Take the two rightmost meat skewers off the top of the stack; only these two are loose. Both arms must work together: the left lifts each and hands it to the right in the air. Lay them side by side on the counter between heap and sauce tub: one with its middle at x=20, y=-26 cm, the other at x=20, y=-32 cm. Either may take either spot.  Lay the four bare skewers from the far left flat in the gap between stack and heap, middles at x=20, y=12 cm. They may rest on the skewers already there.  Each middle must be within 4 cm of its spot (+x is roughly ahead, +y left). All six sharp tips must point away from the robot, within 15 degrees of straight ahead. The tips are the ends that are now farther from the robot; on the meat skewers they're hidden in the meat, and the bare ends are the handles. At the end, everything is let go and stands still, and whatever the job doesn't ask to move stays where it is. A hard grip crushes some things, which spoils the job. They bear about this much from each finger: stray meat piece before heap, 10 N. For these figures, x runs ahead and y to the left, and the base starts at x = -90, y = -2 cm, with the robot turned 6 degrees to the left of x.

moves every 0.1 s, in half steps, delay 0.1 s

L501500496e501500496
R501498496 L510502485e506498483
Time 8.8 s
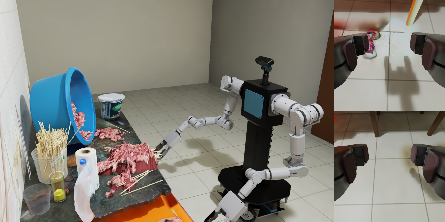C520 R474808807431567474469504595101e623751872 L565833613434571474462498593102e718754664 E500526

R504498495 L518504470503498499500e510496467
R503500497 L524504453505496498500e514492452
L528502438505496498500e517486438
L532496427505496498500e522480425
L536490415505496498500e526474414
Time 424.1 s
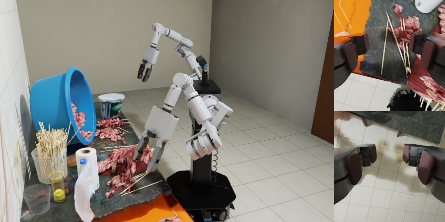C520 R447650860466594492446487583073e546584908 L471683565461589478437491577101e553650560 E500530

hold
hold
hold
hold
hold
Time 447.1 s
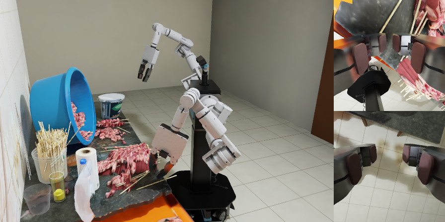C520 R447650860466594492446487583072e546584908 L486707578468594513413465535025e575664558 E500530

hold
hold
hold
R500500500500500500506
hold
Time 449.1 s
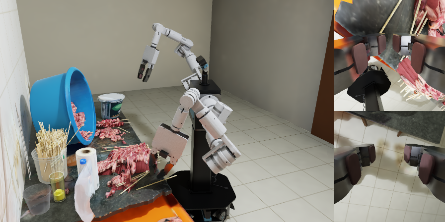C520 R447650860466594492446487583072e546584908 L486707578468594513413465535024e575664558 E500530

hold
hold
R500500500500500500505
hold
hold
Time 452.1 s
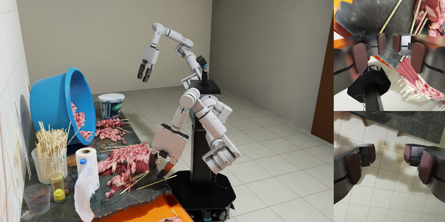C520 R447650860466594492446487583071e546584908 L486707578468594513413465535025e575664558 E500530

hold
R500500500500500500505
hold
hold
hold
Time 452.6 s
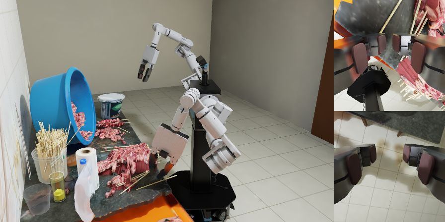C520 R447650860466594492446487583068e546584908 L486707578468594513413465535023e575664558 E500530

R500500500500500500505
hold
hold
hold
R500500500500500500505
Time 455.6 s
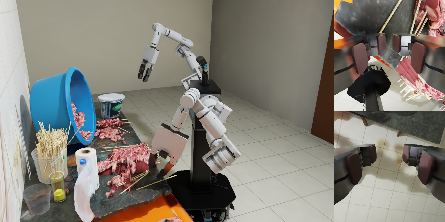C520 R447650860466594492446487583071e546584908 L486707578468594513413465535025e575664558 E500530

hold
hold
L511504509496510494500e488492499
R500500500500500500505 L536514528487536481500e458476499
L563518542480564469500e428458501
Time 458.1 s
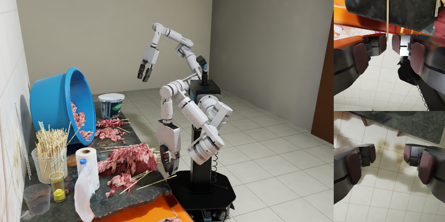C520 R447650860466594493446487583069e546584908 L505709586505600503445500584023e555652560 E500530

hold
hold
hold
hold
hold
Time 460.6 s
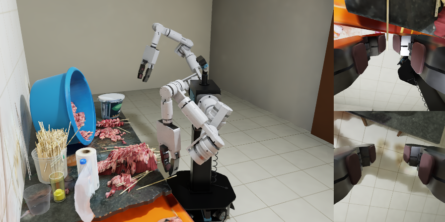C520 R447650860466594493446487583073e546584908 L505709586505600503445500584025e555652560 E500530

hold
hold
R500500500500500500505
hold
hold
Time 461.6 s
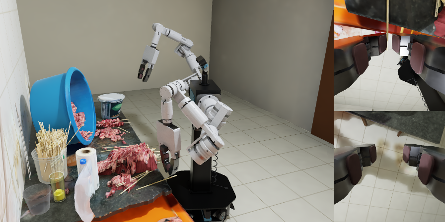C520 R447650860466594493446487583069e546584908 L505709586505600503445500584024e555652560 E500530

hold
hold
hold
hold
hold
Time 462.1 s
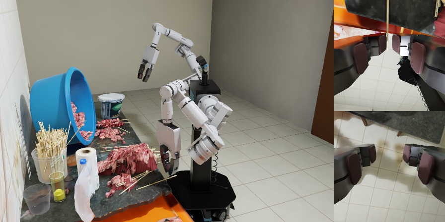C520 R447650860466594493446487583073e546584908 L505709586505600503445500584026e555652560 E500530

hold
hold
R500500500500500500505
hold
hold
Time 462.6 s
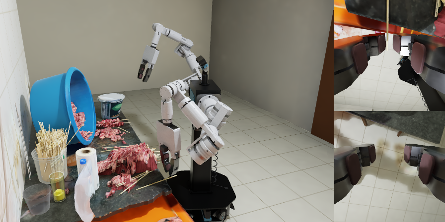C520 R447650860466594493446487583069e546584908 L505709586505600503445500584025e555652560 E500530

hold
R500500500500500500506
hold
hold
hold
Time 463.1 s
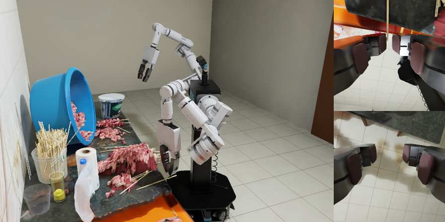C520 R447650860466594493446487583070e546584908 L505709586505600503445500584023e555652560 E500530

hold
hold
hold
R500500500500500500505
hold
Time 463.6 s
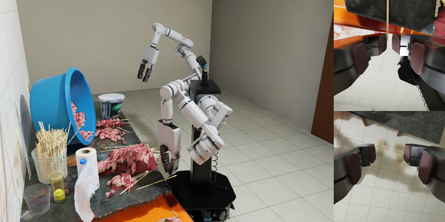C520 R447650860466594493446487583073e546584908 L505709586505600503445500584026e555652560 E500530

hold
hold
R500500500502500500505
hold
hold
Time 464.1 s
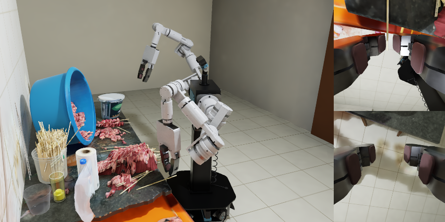C520 R447650860466594493446487583068e546584908 L505709586505600503445500584025e555652560 E500530

hold
R500500500500500500505
hold
hold
hold
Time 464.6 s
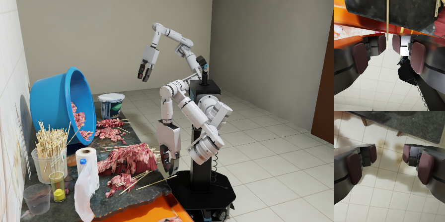C520 R447650860466594493446487583071e546584908 L505709586505600503445500584023e555652560 E500530

hold
L504512500
L508522501
R500500500500500500505 L510526501
L510524501
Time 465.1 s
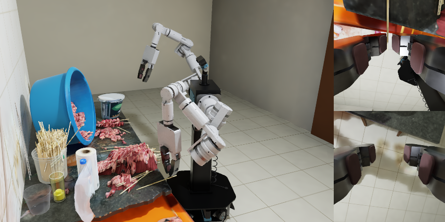C520 R447650860466594493446487583073e546584908 L506712587505600504446500584025e557653559 E500530

L510520501500502500500
L506518500
R500500500500500500506 L502518500
L502518500
L502516500
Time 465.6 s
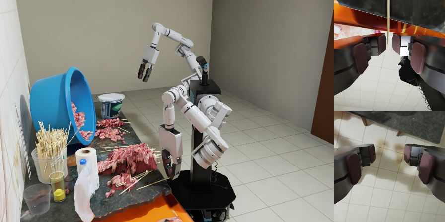C520 R447650860466594493446487583068e546584908 L507717587505600504447500585026e560656559 E500530

L502512500
L502506500500500500492
L500502500500500500493e494510500
Le494510500
R500500500500500500505
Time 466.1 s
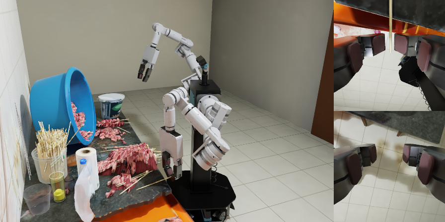C520 R447650860466594493446487583072e546584908 L507718587505600504446499584013e561658559 E500530

hold
hold
hold
R498500500500500500505
hold
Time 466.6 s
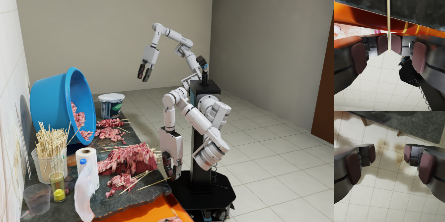C520 R447650860466594493446487583072e546584908 L508718587505600504446499584015e561658559 E500530

hold
hold
hold
hold
hold
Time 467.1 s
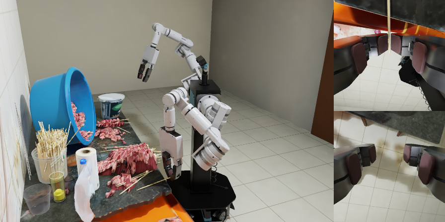C520 R447650860466594493446487583067e546584908 L507718587505600504446499584015e561658559 E500530

R500500500500500500505
hold
hold
hold
R500500500500500500505
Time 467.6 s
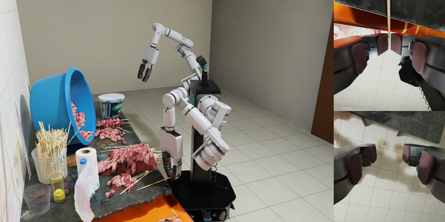C520 R447650860466594493446487583073e546584908 L507718587505600504446499584015e561658559 E500530

hold
hold
hold
hold
hold
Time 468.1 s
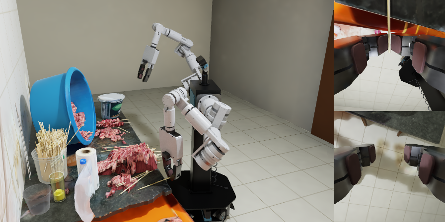C520 R447650860466594493446487583071e546584908 L507718587505600504446499584015e561658559 E500530

hold
R500500500500500500505
hold
hold
hold
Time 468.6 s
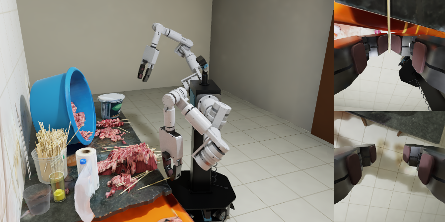C520 R447650860466594493446487583068e546584908 L507718587505600504446499584015e561658559 E500530

R500500500500500500505
hold
hold
hold
R500500500500500500505
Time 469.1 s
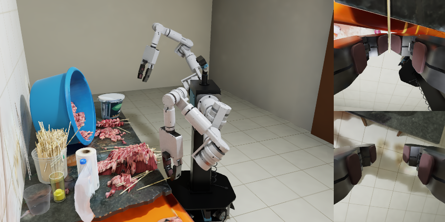C520 R447650860466594493446487583072e546584908 L507718587505600504446499584015e561658559 E500530

hold
hold
hold
hold
hold
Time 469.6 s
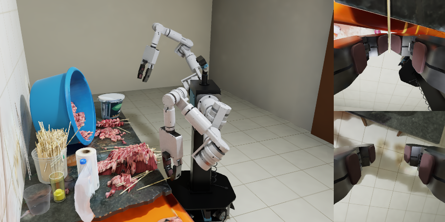C520 R447650860466594493446487583071e546584908 L507718587505600504446499584015e561658559 E500530

hold
R500500500500500500505
hold
L500488500
L500476500
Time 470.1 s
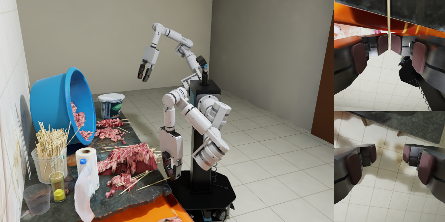C520 R447650860466594493446487583068e546584908 L508718586506600504446500584015e560658559 E500530

R500500500500500500505 L500472500
L498470500
L498480500
L498494500
hold
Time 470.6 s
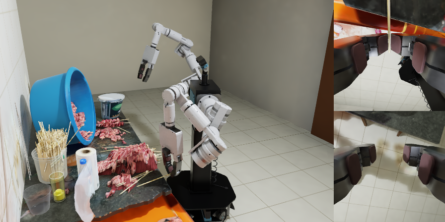C520 R447650860466594493446487583073e546583908 L508713586506600504446500584015e558656559 E500530

hold
hold
R500500500500500500505
hold
hold
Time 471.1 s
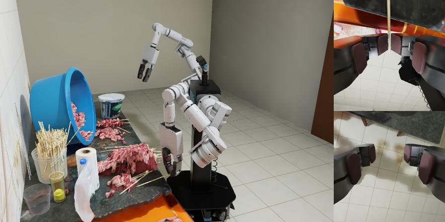C520 R447650860466594493446487583069e546583908 L508713586506600504446500584015e558656559 E500530

hold
R500500500500500500506
hold
hold
hold
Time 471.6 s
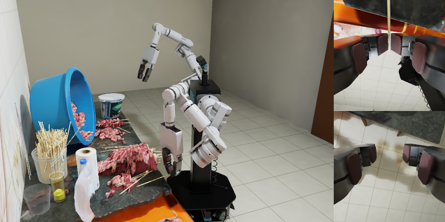C520 R447650860466594493446487583069e546584908 L508713586506600504446500584015e558656559 E500530

hold
hold
hold
hold
hold
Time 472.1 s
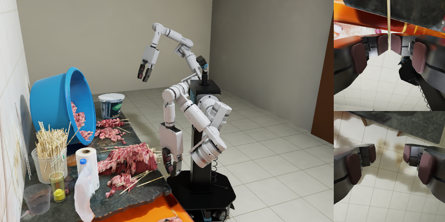C520 R447650860466594493446487583073e546584908 L508713586506600504446500584015e558656559 E500530

hold
hold
R500500500500500500505
hold
hold
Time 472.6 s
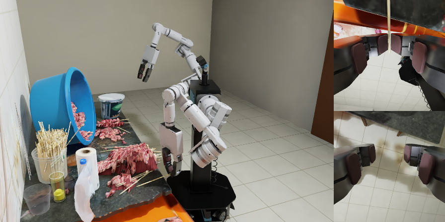C520 R447650860466594493446487583069e546584908 L508713586506600504446500584015e558656559 E500530

hold
R500500500500500500506
hold
hold
hold
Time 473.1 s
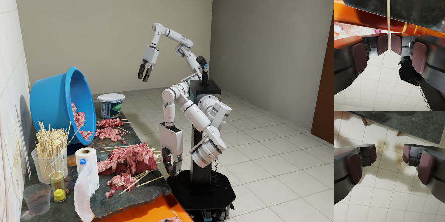C520 R447650860466594493446487583070e546584908 L508713586506600504446500584015e558656559 E500530

hold
hold
hold
R500500500500500500505
hold
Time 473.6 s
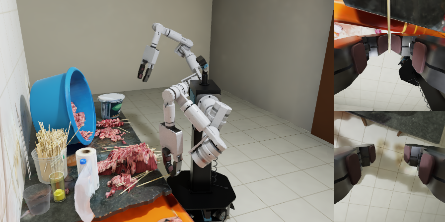C520 R447650860466594493446487583073e546584908 L508713586506600504446500584015e558656559 E500530

hold
hold
R500500500500500500506
hold
hold
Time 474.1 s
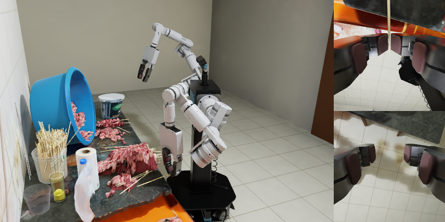C520 R447650860466594493446487583068e546584908 L508713586506600504446500584015e558656559 E500530

hold
hold
hold
hold
hold
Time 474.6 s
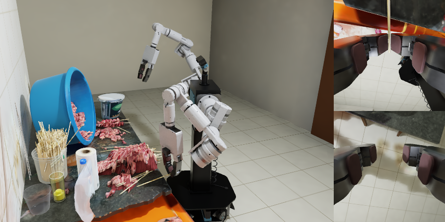C520 R447650860466594493446487583072e546584908 L508713586506600504446500584015e558656559 E500530

hold
hold
hold
R500500500500500500505
hold
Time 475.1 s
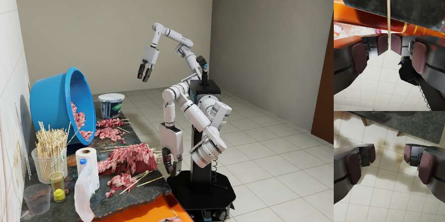C520 R447650860466594493446487583073e546584908 L508713586506600504446500584015e558656559 E500530

hold
hold
R500500500500500500505
hold
hold
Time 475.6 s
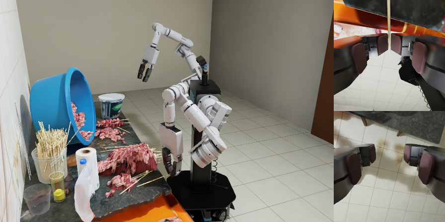C520 R447650860466594493446487583068e546584908 L508713586506600504446500584015e558656559 E500530

hold
hold
hold
hold
R500500500500500500505
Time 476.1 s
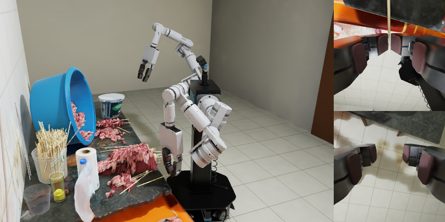C520 R447650860466594493446487583073e546584908 L508713586506600504446500584015e558656559 E500530

hold
hold
hold
R500500500500500500505
hold
